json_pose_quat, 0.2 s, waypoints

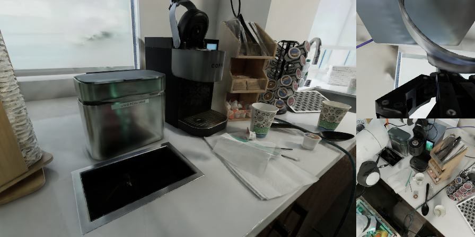R 900 76 425, 73 6 -68, -11 99 -3, 0. Camera 275 482 315, 74 -54 -41, -57 -82 4
{"arm": {"position": [0.900, 0.076, 0.425], "rotation": [0.398, -0.059, 0.915, 0.007], "gripper": 0.000}}

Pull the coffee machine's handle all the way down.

{"arm": {"position": [0.900, 0.084, 0.428], "rotation": [0.397, -0.057, 0.916, 0.022]}}
